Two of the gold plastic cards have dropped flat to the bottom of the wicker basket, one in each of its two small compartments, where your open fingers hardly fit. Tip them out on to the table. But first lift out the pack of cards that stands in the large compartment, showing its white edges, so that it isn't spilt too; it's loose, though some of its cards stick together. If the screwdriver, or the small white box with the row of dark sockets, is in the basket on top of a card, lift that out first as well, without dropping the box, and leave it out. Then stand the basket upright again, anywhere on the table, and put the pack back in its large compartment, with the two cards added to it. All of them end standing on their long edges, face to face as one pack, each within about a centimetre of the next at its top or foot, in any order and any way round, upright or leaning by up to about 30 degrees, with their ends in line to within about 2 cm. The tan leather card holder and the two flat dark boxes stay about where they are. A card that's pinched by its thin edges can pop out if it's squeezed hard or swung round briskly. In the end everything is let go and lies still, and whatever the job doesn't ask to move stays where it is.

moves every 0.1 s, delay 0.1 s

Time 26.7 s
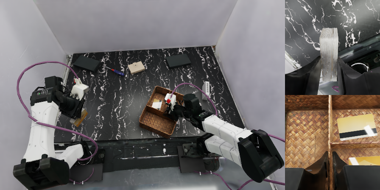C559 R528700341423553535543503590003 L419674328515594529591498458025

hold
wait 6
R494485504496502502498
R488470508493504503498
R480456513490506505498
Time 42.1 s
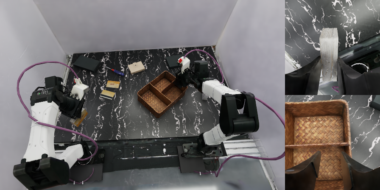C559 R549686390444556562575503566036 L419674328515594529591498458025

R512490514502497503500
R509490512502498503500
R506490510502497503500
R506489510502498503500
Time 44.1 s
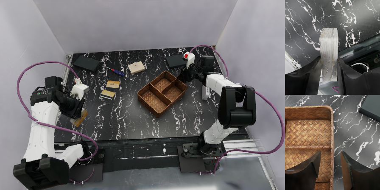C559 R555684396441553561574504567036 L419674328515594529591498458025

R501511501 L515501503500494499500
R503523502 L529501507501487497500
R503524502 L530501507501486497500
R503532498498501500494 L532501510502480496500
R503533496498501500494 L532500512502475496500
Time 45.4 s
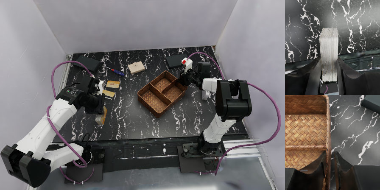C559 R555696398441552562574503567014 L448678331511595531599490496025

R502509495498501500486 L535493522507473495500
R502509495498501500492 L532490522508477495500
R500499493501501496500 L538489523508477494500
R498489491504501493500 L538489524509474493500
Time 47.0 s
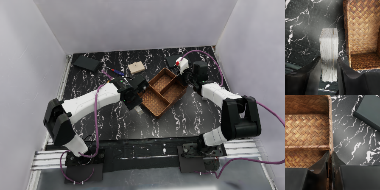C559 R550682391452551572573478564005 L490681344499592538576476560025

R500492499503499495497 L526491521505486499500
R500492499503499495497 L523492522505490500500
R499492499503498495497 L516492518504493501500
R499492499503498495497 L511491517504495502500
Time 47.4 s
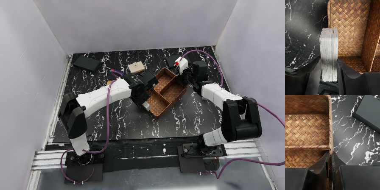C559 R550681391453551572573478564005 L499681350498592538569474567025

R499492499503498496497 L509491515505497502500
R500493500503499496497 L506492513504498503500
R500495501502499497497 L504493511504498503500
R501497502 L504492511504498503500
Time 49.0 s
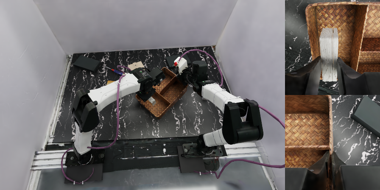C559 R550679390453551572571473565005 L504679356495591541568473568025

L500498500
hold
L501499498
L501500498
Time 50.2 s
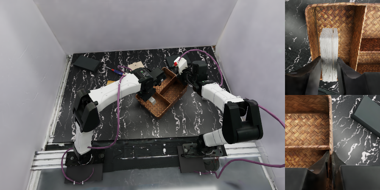C559 R550680390453551572571473565005 L506683356492591540568476569025

L513539499496499503500
L510530501
L506526501
L504527501
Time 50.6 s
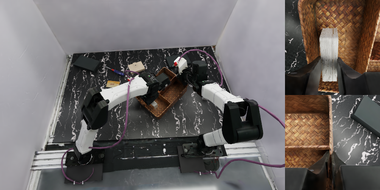C559 R550680390453551572571473565005 L509691356490592538568478570025

L501529499
L501528499
L501526499
L501524499
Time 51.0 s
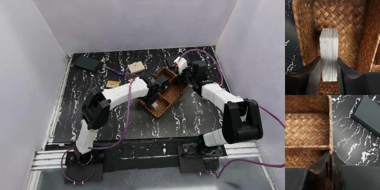C559 R550680390453551572571473565005 L509694356490592539568478570025

L501524499
L500525499
L500524499
L499521498
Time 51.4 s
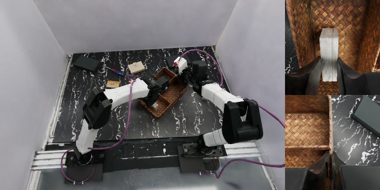C559 R550680390453551572571473565005 L510697357491592539568477570025

L498518498
L498516497
L497516497
L497516497497500502500
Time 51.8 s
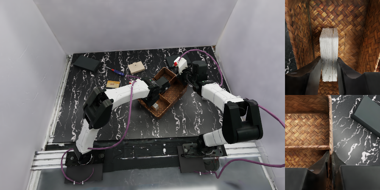C559 R550680390453551572571473565005 L510698357491592539568477570025

L497514497
L499509498498500501514
L499508498498500500510
L499508498498500500508
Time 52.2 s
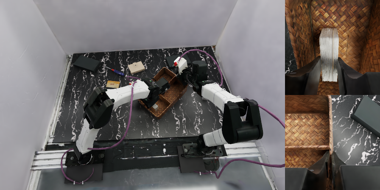C559 R550680390453551572571473565005 L510700357490592538568478570032

L499503498
hold
L500497501
L500497501
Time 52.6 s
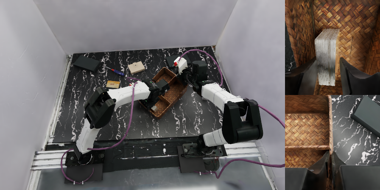C559 R550680390453551572571473565005 L509703356489592537568480570036

L500496501
L500496501
L500497501
L500497501
L500497501
L501497500
L501497500
L501497500
L500497501
L500497501
L500497501
L501497500
L500483500
L499469499
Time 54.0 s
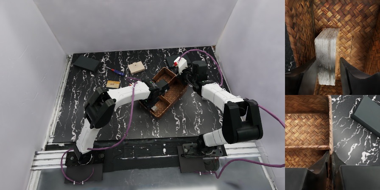C559 R550680390453551572571473565005 L510703356489593536568480570036

L497454498
L495443496
L488444492506504503505
L482450488510509507505
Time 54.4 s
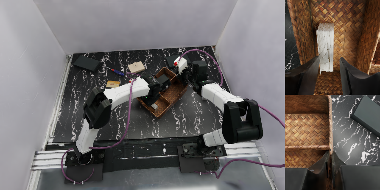C559 R550680390454551572571473565005 L510690357492592538568477570036

L467471493514513511516
L456488499517516515513
L459502504514514514510
L462504515516514513514
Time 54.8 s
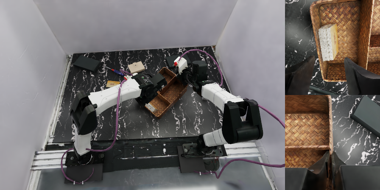C559 R550680390454551572571473565005 L500683351490587548577476559052

L465502522519515511513
L469503521517512509510
L466498522519513509513
L468495525521515508513
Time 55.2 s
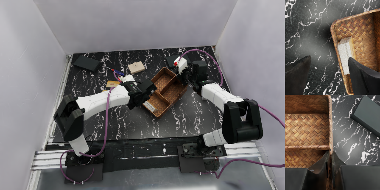C559 R550680390454551572571473565005 L491685353490582557585477548067

L472498521517512508509
L468497522518513509514
L469494524520514509513
L472499519517512509510
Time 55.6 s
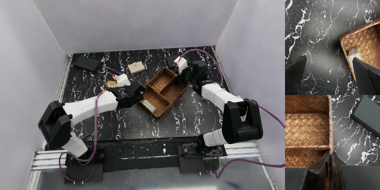C559 R550680390454551572571473565005 L481686356494573568591476534085

L468495521519513510500
L470492524520514509500
L473495519517512508500
L471493520518513508500
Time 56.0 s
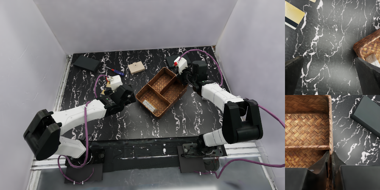C559 R550680390454551572571473565005 L467688358496562578596481520090

L474491521519516508500
L480495516516515507500
L475493517517516508500
L477489519518518507500
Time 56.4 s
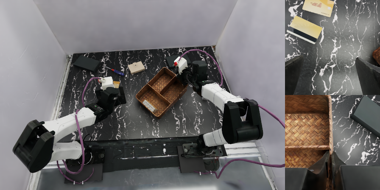C559 R550680390454551572571473565005 L457689361500553585599486508090

L482491515516517506500
L477491516518517507500
L479491517520520508500
L484492514517518507500
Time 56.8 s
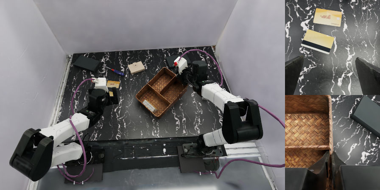C559 R550680390454551572571473565005 L447690364508543590600492495090

L487500518518518507500
L498504520519520507500
L502508517516518506500
L504509514515514505500
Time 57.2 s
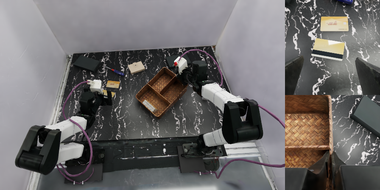C559 R550680390454551572571473565005 L440695367514538591599498486090

L510496515517512503500
L511495516517510502500
L508499512514508502500
L505497510513506502500
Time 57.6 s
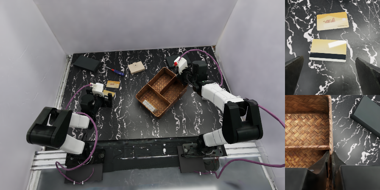C559 R550680390454551572571473565005 L441702370522533592597502476090

L504494509512505502500
L503494507511504502500
L502496506510504502500
L502499505508503502500
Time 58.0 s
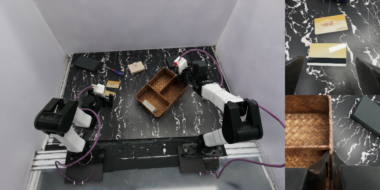C559 R550680390454551572571473565005 L441703372525528593596504473090

L501500504507503502500
L502497503507503501500
L502494503507503501500
L501493502506502501500
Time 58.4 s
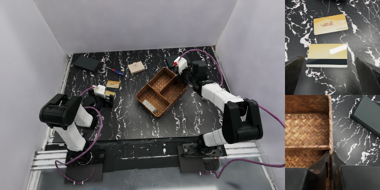C559 R550680390454551572571473565005 L442705373526526593596505472090

L501494501505502501500
L500496501504502501500
L501496501504502501500
L500497500503501501500
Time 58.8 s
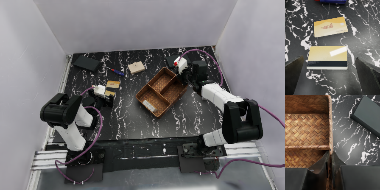C559 R550680390454551572571473565005 L442704373526524593596506471090

L501498499
L501498499
hold
hold
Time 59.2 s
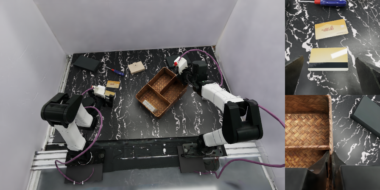C559 R550680390454551572571473565005 L442703374527522594595508471090

L500502499
L500502499
L500502500
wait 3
L500513502497502500500
L500525503494503500500
L501528503493503500500
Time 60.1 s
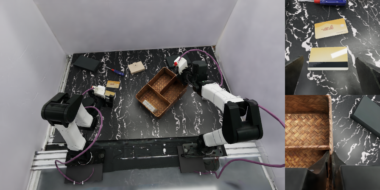C559 R550680390453551572571473565005 L442707372528526592595507470090

L501518507496503500500
L502506509
L501510506
L497511505
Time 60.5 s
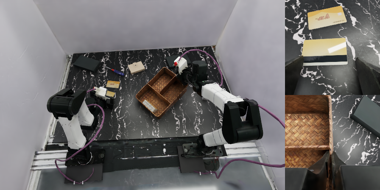C559 R550680390453551572571473565005 L442711374530527591594505468090

L494512505
L489514505495500501500
L487515505494499500500
L485516505493499498500
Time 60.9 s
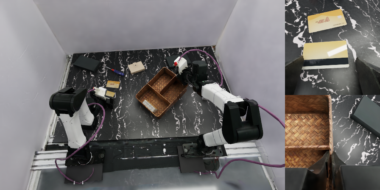C559 R550680390453551572571473565005 L441711375531525592594505466090

L487517504492500496500
L491518501491500494500
L496518499490500493500
L499518498491500494500
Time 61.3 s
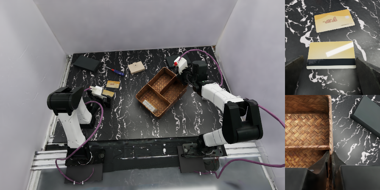C559 R550680390453551572571473565005 L438711376532524591594501466090

L500517497492499496500
L499516498492499497500
L499516498492499498500
L499516498492499499500
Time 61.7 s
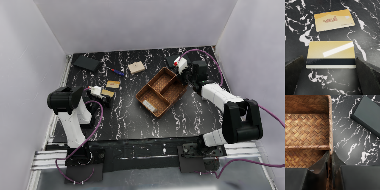C559 R550680390453551572571473565005 L438712376533524591594498467090

L499516498492499499500
L499516497493500499495
L499515496493500500495
L498515495493500500494
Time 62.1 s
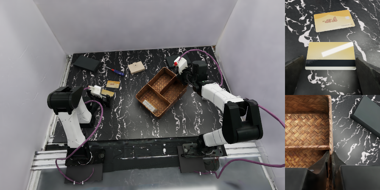C559 R550680390453551572571473565005 L438712377534524591594496466087

L499514494493500501495
L499513494494499501495
L499512494494499501500
L499512494494499501500
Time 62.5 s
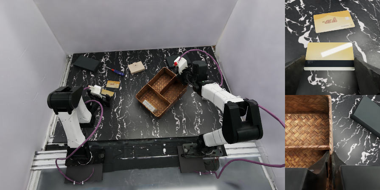C559 R550680390453551572571473565005 L438712377534524591594496466085

L499512494494499501500
L499503494494499501507
L499494494494499501500
L499483494494499501500
L499473494496499500500
L500474496
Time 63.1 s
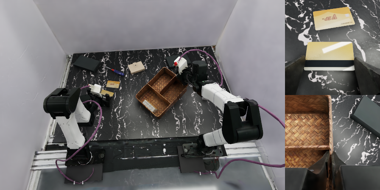C559 R550680390453551572571473565005 L438711376533533588594494467085

L500476500503500500500
L500482502505500499500
L500482504507500499500
L500476507510500499500
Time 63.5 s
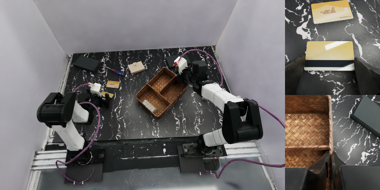C559 R550680390453551572571473565005 L437711374533538586594492467085

L500475508511499500500
L500475508511499500500
L500477507510499500500
L500480506509500500500
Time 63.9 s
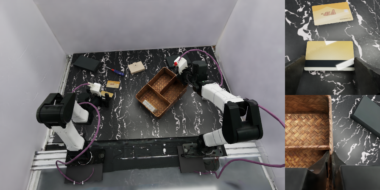C559 R550680390453551572571473565005 L437709375533536587594493468085

L501485505507500500500
L501490504505500500500
L501494502503500500500
L500497501
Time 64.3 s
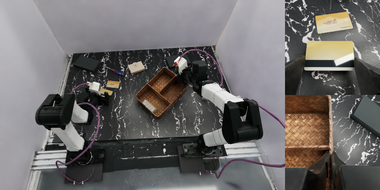C559 R550680390453551572571473565005 L437705376532531590594495468085

hold
hold
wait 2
L509488497494504503500
L518475494489507506500
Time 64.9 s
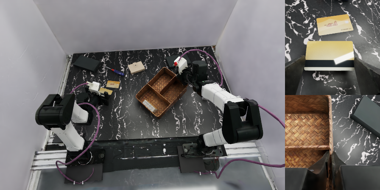C559 R550680390453551572571473565005 L437705376532531590595495468085

L536465489484510510500
L549465486480511513500
L555485476472511516500
L551503467465509519500
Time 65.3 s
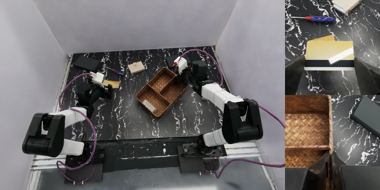C559 R550680390453551572571473565005 L452683376541533585590500456085

L540511467466506519500
L533509469470505519500
L528506472474504517500
L516511479479502514500
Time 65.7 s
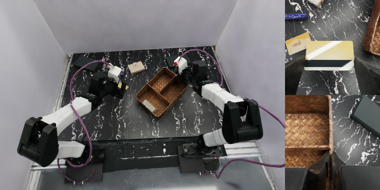C559 R550680390453551572571473565005 L468678370543556571585502448085

L518511480480502513500
L522510479481503513500
L531503480481504512500
L538500480482505512500
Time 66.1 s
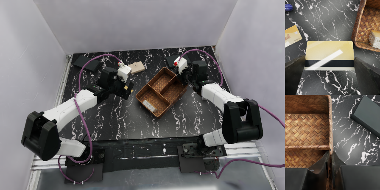C559 R550680390453551572571473565005 L475677367540568562583502444085

L537502479482505512500
L533506478482504513500
L533510476482504513500
L532511476482504514500
